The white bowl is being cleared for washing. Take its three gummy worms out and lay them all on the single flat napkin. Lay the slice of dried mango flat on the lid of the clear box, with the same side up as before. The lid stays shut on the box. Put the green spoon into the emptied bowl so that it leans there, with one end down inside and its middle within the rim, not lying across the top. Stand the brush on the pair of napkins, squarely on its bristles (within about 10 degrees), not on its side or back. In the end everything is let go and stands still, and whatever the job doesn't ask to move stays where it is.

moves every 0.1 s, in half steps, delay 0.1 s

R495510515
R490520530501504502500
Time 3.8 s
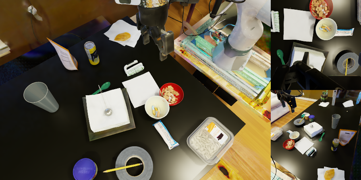C564 R517614337513598488552483416088e617524392

R482536552503506501500
R478550569503508503500
R475558581503508503500
R476560585504506505500
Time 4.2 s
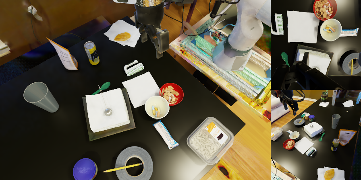C564 R514619345513598488547483413088e616524392

R476560585504506505500
R477558583504506505500
R477558581504506505500
R477558581504506505500
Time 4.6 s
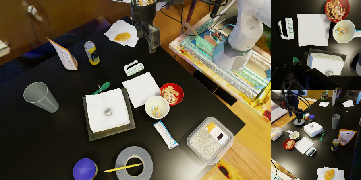C564 R511627357511599489543485411088e614524392

R475558583504504505500
R475560583504504505500
R475560583504506505500
R475558583504506505500
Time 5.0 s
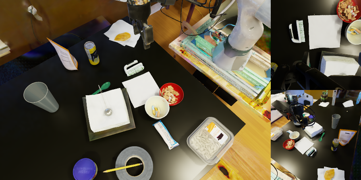C564 R507636369510599489539486409088e611525391

R475558583506506504500
R475558581506506504500
R475558581504506505500
R475558581504506505500
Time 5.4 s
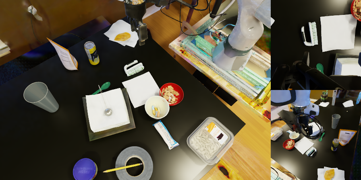C564 R503644381508599491534489407088e606525390

R477558581504506505500
R476558579501506504500
R474558575501506504500
R472558576501506504500
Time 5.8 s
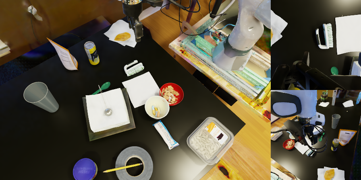C564 R501652393507600494530492405088e600527389

R470558575501508504500
R466556576501508504500
R465556579501508504500
R463556580503508503500
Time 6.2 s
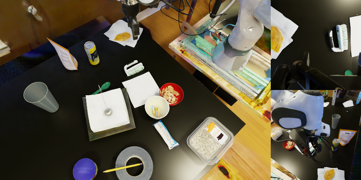C564 R498660404505600494526493404088e592530387

R462556582504506505500
R461556580504506505500
R462556582504506505500
R464558581503508503500
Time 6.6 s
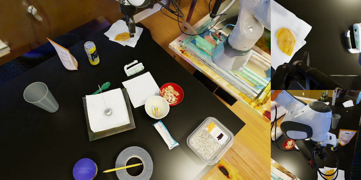C564 R494668416504600496521495402088e582534386

R462558582503508503500
R462558582503508503500
R461560580501506504500
R460560577502506506500
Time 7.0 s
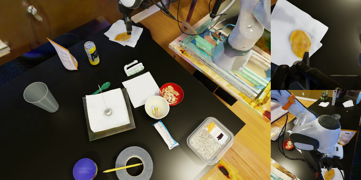C564 R491676428503600498516497401088e573540386

R467544552
R469544545501504504500
R470542538
R472540537500504504500
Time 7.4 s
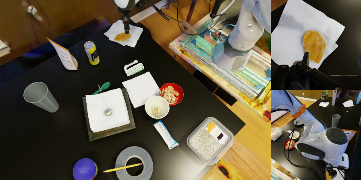C564 R488683437503600499513498401088e566545388

R477532529
R481532523
R483528516500500504500
R483528511
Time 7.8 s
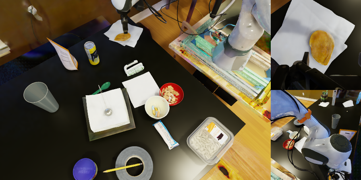C564 R487687441503600499511499401088e562549389

R485526510500500504500
R485524510
R487522510500502504500
R487520510
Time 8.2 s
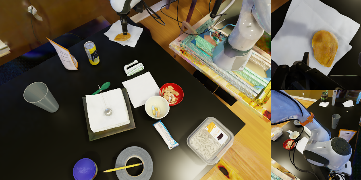C564 R486691442503600500510499401088e560552390

R486520508
R487514505
R489510504
R490506502
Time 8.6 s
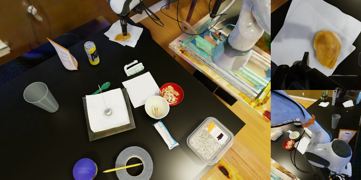C564 R485693443503600500509500400088e559553390

R490504502
R489502500
R491502499
R494502500
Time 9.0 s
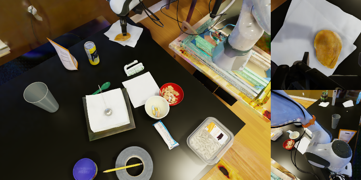C564 R485693443502600500509500400088e558554391

R496502501
hold
hold
hold
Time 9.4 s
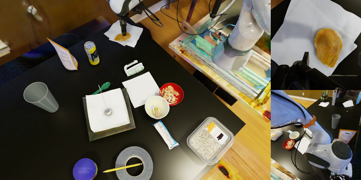C564 R484693443501600499510499400088e558554391

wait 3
R500516500501504502500
R498534501501508502500
R499548503502510499500
R501554504502510499500
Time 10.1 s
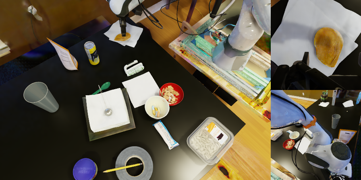C564 R484696443500600499508499400088e557555391

R498542505502508499500
R497536503500508500500
R494528502
R494526502
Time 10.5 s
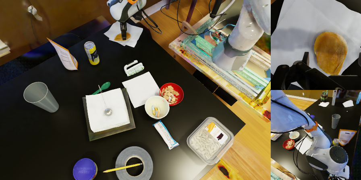C564 R484703443500600499505499400088e554559392

R496518501
R496516501
R498516501
R497514499
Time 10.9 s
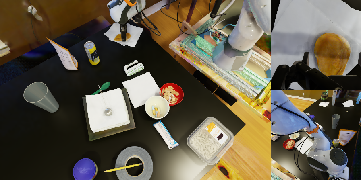C564 R484706444500600499504499400088e553561393

R498514501
R498514501
R498512501
R498510501
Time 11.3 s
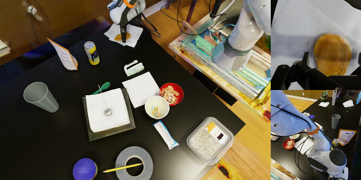C564 R484708444500600499504499400088e552563393

R498506501
hold
hold
hold
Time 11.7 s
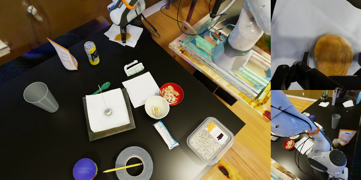C564 R484709444500600499504499400088e552563393

R500498500500500500460
R500498500500500500460
R500500500500500500460
R503500497499500498460
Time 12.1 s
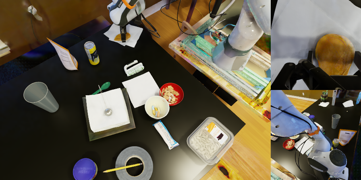C564 R483708445499600500503500400066e552563393

R507506491499500496460
R509506490499498496460
R507506491499498496460
R507506491
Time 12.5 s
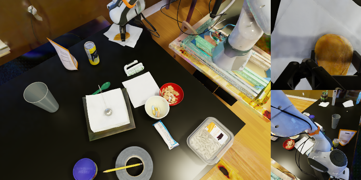C564 R483708444499600500503500400066e552563393

R508506493
R508506493
R508506493
R508506493
R508506493
R508506493
R508506493
R508506493
R508506493
R508506493
R508506493
R508484493
R508460493
R515434483500500496490
R521410477501502497490
R536406460502506499490
R552412442502508499490
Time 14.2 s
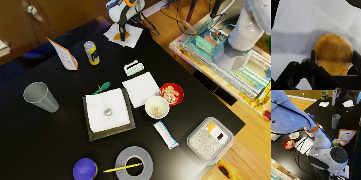C564 R483702441500600499504499400066e555559391

R567428430501508497490
R573442425501508497490
R573454425502508499490
R570460428505508502490
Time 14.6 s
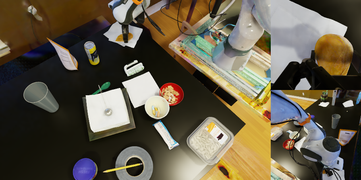C564 R490696429502600498502498400066e561551385

R569462431505508502490
R568464429505508502490
R567462430503508503490
R565462431504508505490
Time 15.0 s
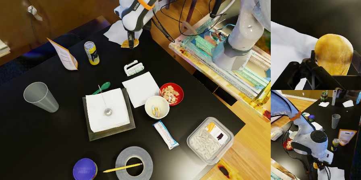C564 R498695416503600498499498400066e567545381

R563462431502508506490
R562464430502508506490
R562464430502508506490
R562464430502510506490
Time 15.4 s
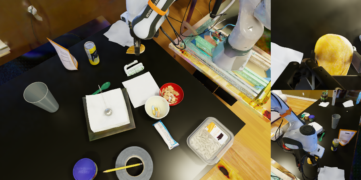C564 R507694404502600499497499400066e574540377

R560464428502510506490
R560466428501508504490
R559466427500508504490
R557468427500508506490
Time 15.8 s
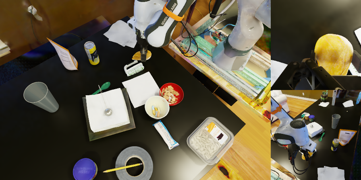C564 R515692392503600500494500400066e581536375

R557468427500510506490
R556468426499510507490
R555470424498510505490
R554470424498508505490
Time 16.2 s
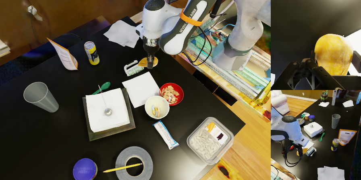C564 R523690380503600501491501400066e587533374

R554470424498508505490
R554472424496510506490
R553472423496510506490
R553474423496510506490
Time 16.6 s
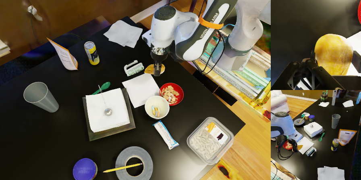C564 R531689368503600502489502401066e593530374

R553474423496510506490
R553474423496510506490
R552476421494510507490
R553476418493510505490
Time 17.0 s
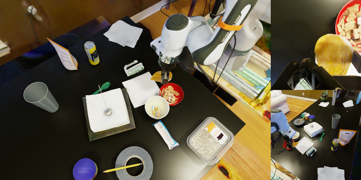C564 R538687357502600503486503401066e598528375

R554476415493510505490
R554476415495510504490
R552478416495508504490
R552478416495508504490
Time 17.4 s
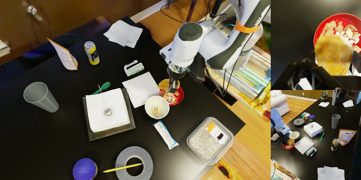C564 R546686344501600502484502401066e601527375

R553478418494508502490
R554478420496510501490
R554478420496510501490
R552478421496510501490
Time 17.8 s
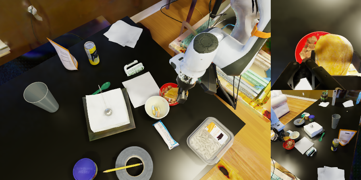C564 R554685331500600501481501402066e604527374

R552478421498510501490
R549478420498510501490
R547478418498510501490
R547478418500510500490
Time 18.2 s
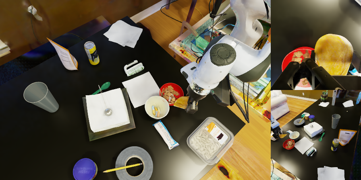C564 R562684319500600500479500402066e606527372

R545480419500510500490
R544482417499510498490
R544484417499510498490
R546488417501510497490
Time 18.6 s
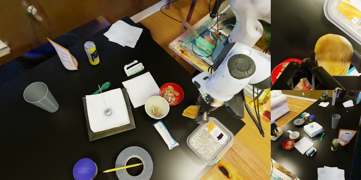C564 R570681307500600499477499403066e609527369

R545490415502512499490
R545492415502512499490
R545498415502512499490
R541504421502510499490
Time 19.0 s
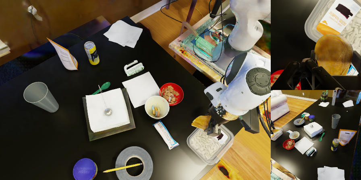C564 R578680295500600499474499403066e610528364

R527506439502510499490
R520518453502510499490
R513524462502510499490
R509526468502508499490
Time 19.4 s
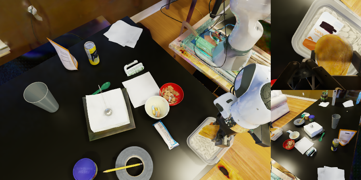C564 R583683288500600500472499404066e610530358

R505528474500508500490
R499526481500506500490
R496524484498506501490
R495514487498506501490
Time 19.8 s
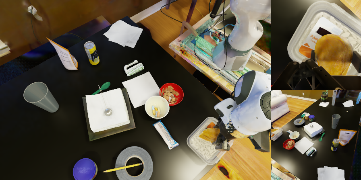C564 R584687286500600501472501404066e610532353

R495512487496506501490
R495510487496506500490
R496512489496506500490
R496514489
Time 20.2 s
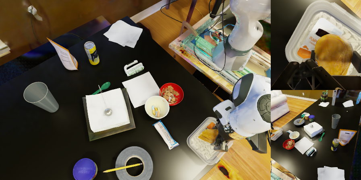C564 R584690286501600501471501404066e609534351

R492510490
R492504490
R489498489
R489496489
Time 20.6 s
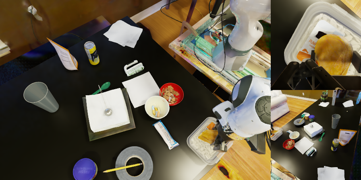C564 R585691286501600501470501405066e609534349

R489494489
R490494491
R491496493
R494496496
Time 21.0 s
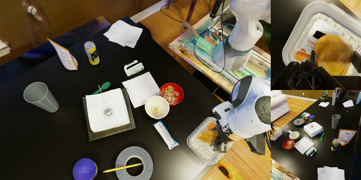C564 R584691285500600500469500405066e609534349

hold
hold
hold
hold
R501500502500500500514
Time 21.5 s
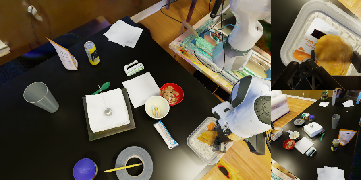C564 R583691284500600499469500405066e609534349

R501500502500500500513
R501500502500500500513
R501500502500500500507
hold
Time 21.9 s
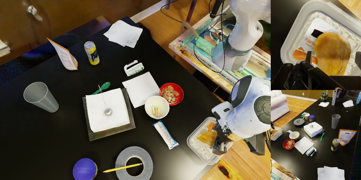C564 R583691284500600499469500405079e609534349

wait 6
R501478502
R501456502
R480444515500514500500
R460438534502528499500
R441450552504540500500
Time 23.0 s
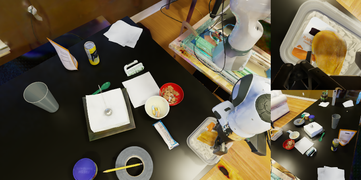C564 R581686284500600498465498406079e609533352

R432464562504546500500
R429478565504548499500
R429488565504548499500
R429490563504548499460
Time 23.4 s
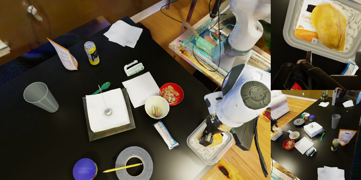C564 R569683292500600498445499416079e607531358

R430490561504550499460
R431490558502550499460
R432490556501550497468
R432490556501550497478
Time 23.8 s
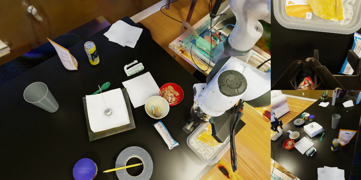C564 R557683301499600499427499431047e604531360

R431490554501550497488
R429490553501550497500
R428490551501550497500
R424492548503550497500
